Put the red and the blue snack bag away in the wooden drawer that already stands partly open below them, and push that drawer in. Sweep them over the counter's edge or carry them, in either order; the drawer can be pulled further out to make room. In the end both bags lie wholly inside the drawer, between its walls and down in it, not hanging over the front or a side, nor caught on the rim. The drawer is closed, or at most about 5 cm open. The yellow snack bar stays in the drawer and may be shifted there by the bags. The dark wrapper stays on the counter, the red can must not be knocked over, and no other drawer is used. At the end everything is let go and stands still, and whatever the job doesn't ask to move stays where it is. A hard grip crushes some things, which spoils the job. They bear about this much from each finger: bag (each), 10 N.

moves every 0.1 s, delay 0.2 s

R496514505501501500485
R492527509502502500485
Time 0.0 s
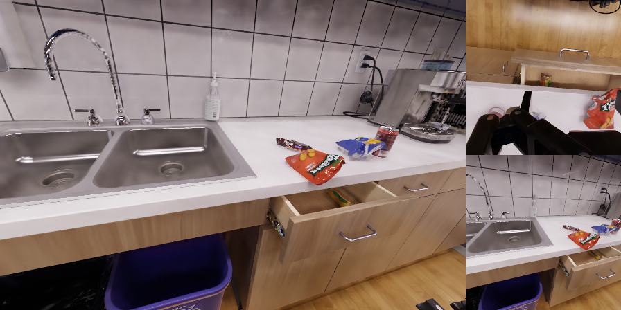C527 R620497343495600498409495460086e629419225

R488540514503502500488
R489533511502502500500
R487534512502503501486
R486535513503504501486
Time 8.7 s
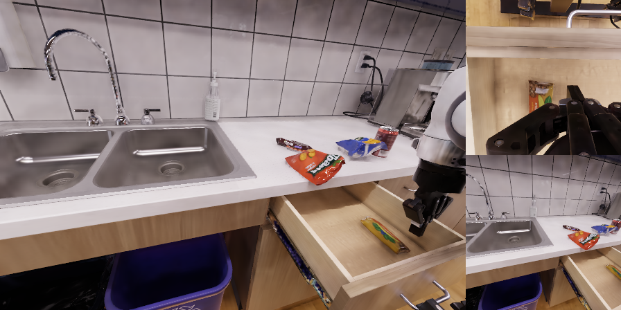C527 R610578328505599489405501468000e615420268

R459435530503494502515
R456441531503494501506
R453448534502494501515
R452452536502494501509
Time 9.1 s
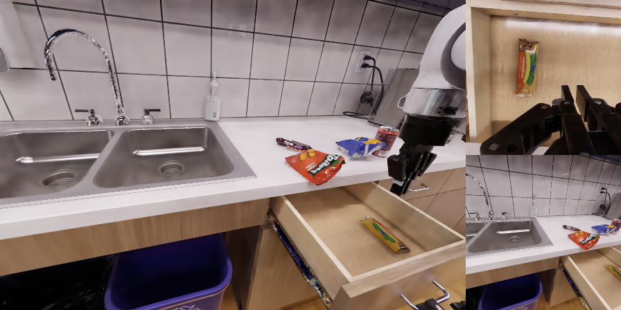C527 R598558339503600493407500463015e619417257

R456462535501495501515
R460471532500496502508
R464480531499496501506
R475489523498497501500
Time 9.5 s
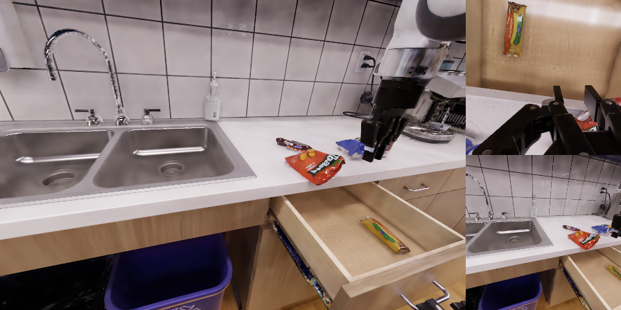C527 R584544350502600498410501457032e617417256

R474491524498497501508
R472492526498497501508
R469490529499496501506
R473492525498497501500
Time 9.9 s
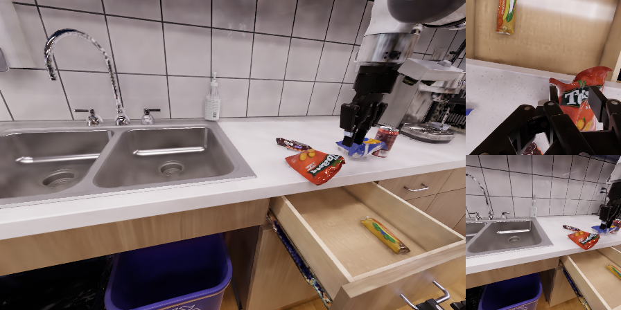C527 R575539357501600500411501454041e614418260

R476493522498497501508
R479494520498497501508
R482494518498497501506
R484495515498497501500
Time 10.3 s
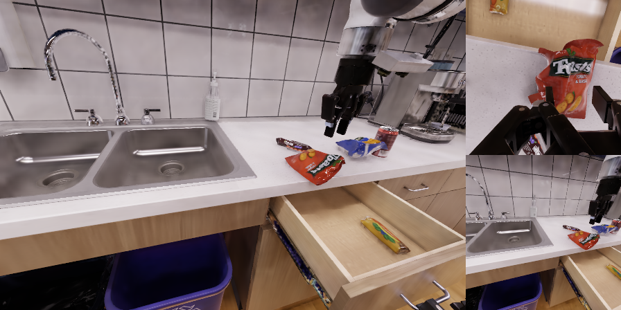C527 R567537365501600501412501452049e610420265

R487496512498497501500
R489496510498498501500
R491497508498498501500
R491497507498498501500
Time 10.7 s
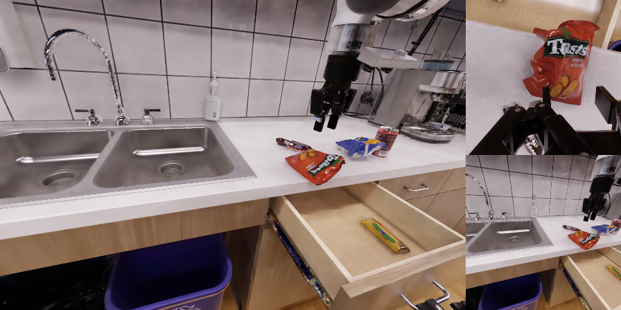C527 R563535369501600502413502451051e607421268

R492497507498498501500
R492497506498498501500
R494497505497498501500
R496498503497498501500
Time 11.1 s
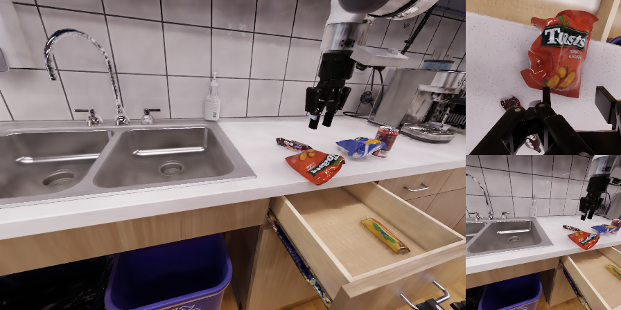C527 R560535371501600502413502450051e606422270

R498499501497498501500
R499499500498498501500
R499499499498498501500
R499499499498498501500
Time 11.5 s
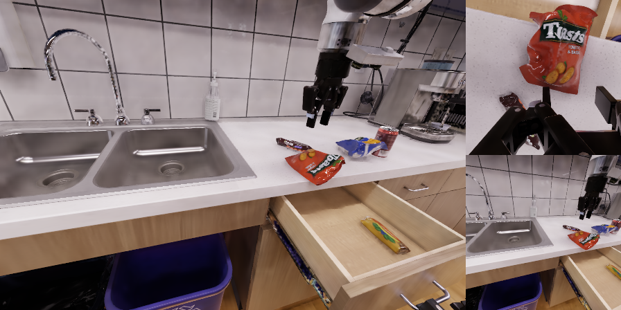C527 R559534372501600502413502450051e605422271

hold
hold
hold
hold
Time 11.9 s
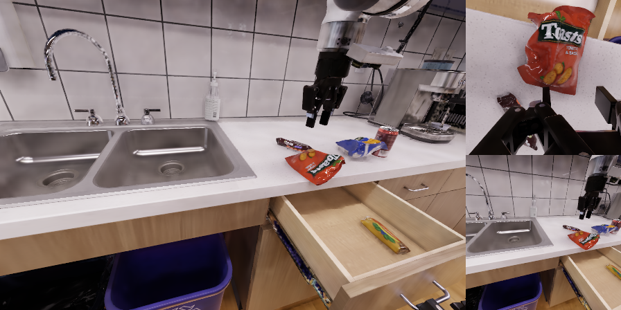C527 R559534372500600501414501449051e605422271

R502500501
R502500501
R502500501
R497503514500502500500
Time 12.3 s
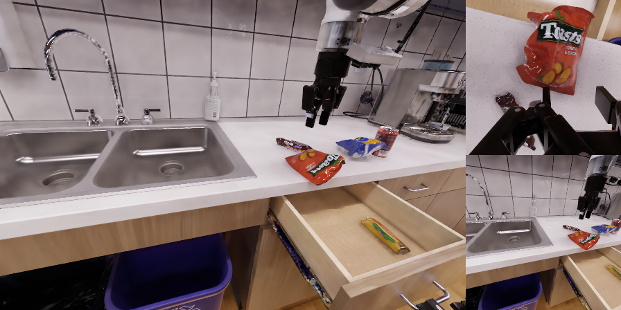C527 R559534372500600500414500448051e604423272

R491506528
R486509540500503500500
R488510535
R488519535499503500500
R487526535499504500500
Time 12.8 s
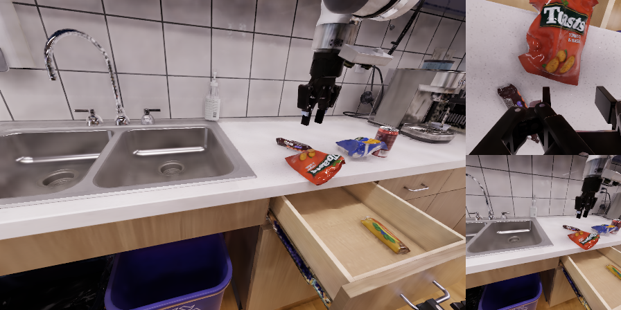C527 R557535378500600501413500450051e602425276

R487529535500504500500
R490537527500504499500
R492544519501504499500
R494544513501505500500
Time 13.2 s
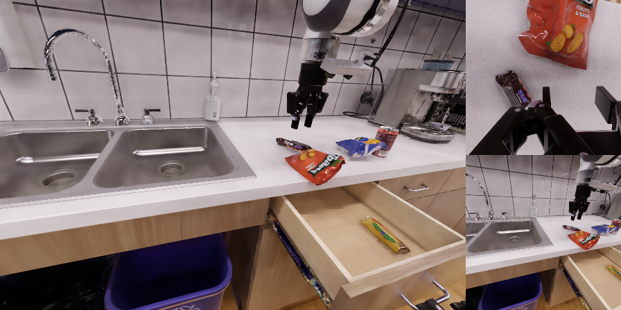C527 R554542387500600499412499452051e597431284

R495542510502505500500
R496539508503504501500
R500532499503505501500
R505526489503505501500
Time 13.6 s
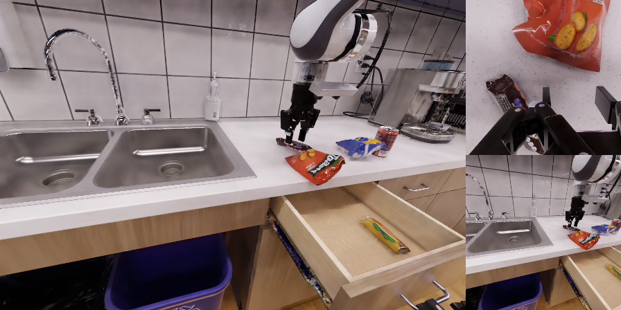C527 R553555389501600498411499454051e593437291

R512516474503506501500
R517508463503507501500
R517500462503506501500
R519494456503507501500
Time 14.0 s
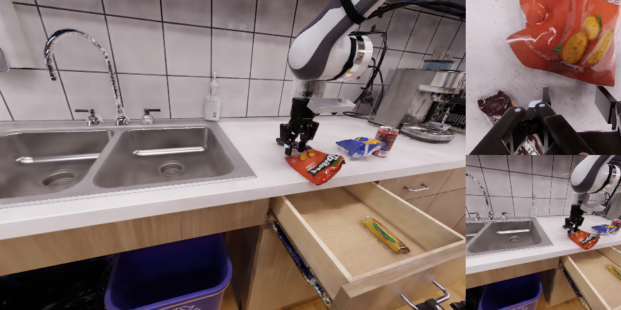C527 R555564387501600498410500456051e593438292

R520491452503508501500
R519491455503507501500
R523480455503507501500
R526468456504507500500
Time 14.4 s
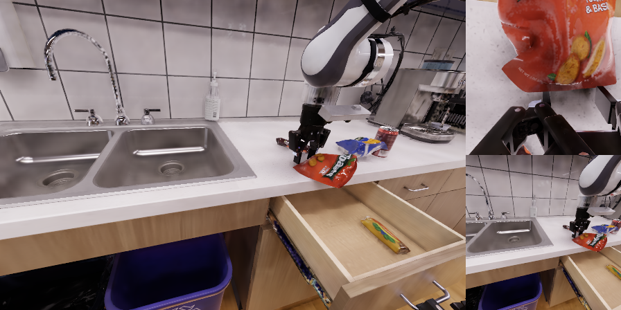C527 R560565378500600497408499460051e596434287

R530449462504507500500
R532434467504506500500
R533424470503505500500
R534420471503505499500
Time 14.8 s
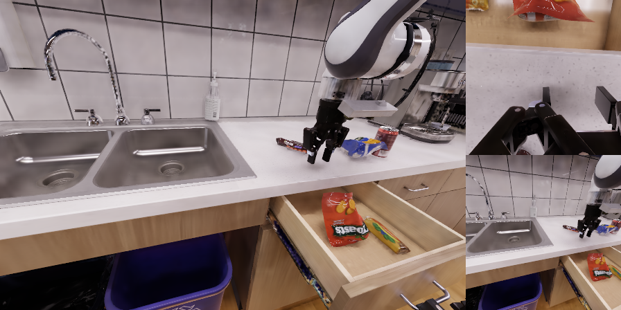C527 R567558369500600498406499465051e602427279

R526442475502504499500
R517466479502503499500
R510488484502502498500
R507501488501502497500
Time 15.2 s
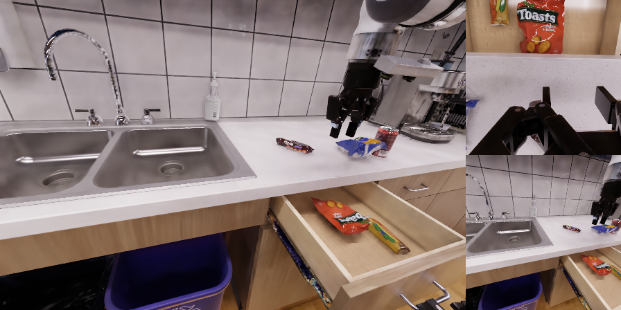C527 R575537365498600499405498468051e611420265

R506504490501502497500
R505502492501502498500
R503500494
R500497497
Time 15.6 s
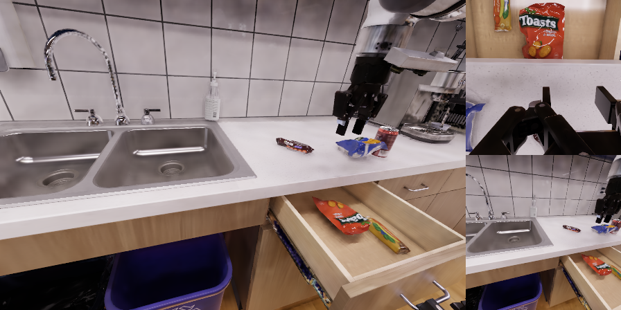C527 R576536363499600499405499468051e613419262

R499497498
R498497500
R498499501
R499501501
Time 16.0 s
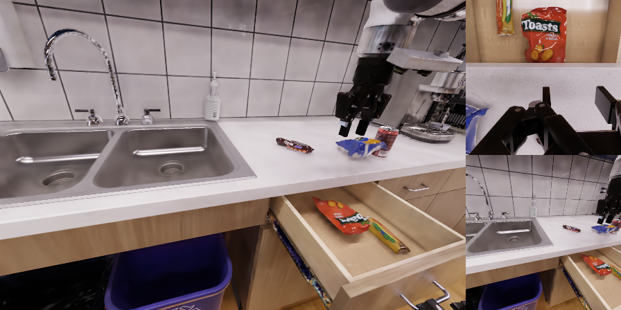C527 R577536362500600499405500469051e614418261

R499501502
R499502501
hold
hold
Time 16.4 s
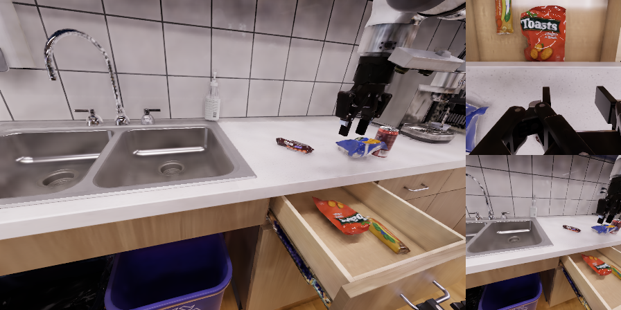C527 R577535362500600500405500469051e614418260

hold
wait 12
R509498513500502500500
R519498524500505500500
R528498535500507500500
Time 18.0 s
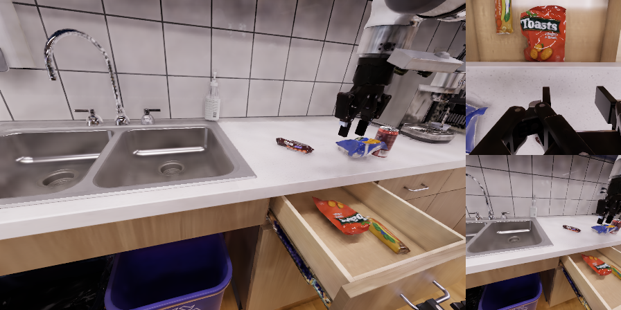C527 R577536362500600500405500469051e614418261

R527499531500506500500
R528500533499506500500
R527500533498506500500
R529499537498506501500
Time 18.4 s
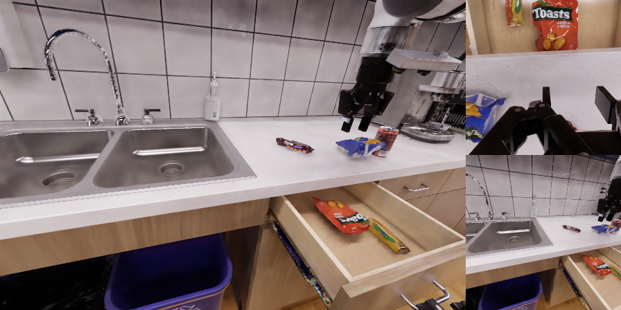C527 R584535370500600502403501476051e613419264

R524499530497505501500
R526499530497505501500
R527499530497505501500
R529498534497506501500
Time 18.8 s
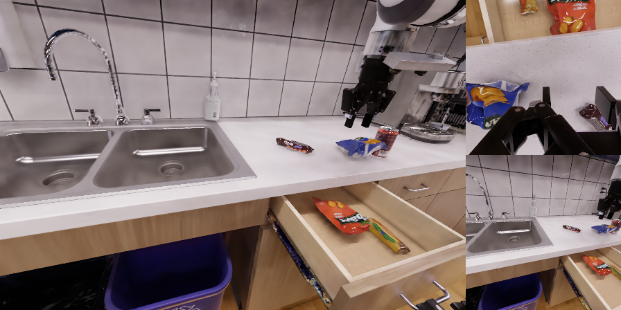C527 R591535380501600503402501483051e612421270

R525498528496504501500
R525498529496504502500
R526499531496505502500
R528498534497505502500
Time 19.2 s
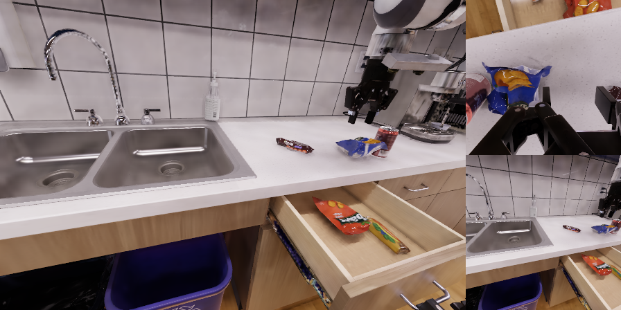C527 R599535389501600503401502489051e611424277

R525499529497504502500
R522499526497504502500
R519499523497503502500
R516498520497503502500
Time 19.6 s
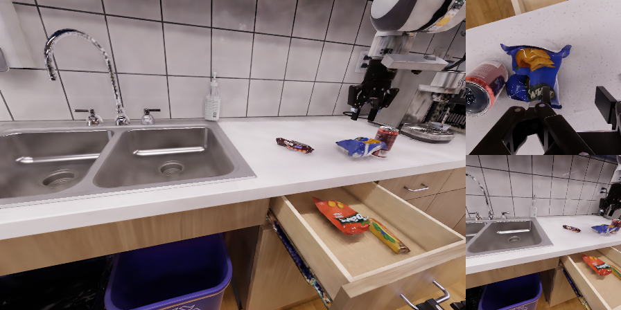C527 R607535398501600503400501496051e610427283

R514498517497502502500
R512498514497501502500
R510498511497501502500
R509498509497501502500
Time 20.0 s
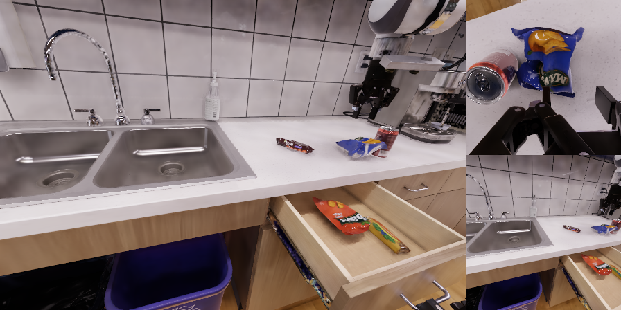C527 R611535404501600503400501500051e610430288

R509498508497501502500
R508498507497500502500
R508498507497500502500
R507498505497500502500
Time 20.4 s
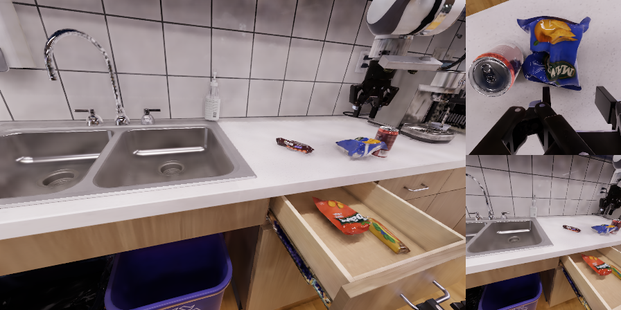C527 R614535407502600503400502502051e610432291

R505498503497500502500
R504498500497500502500
R502498499497499503500
R502498498497499503500
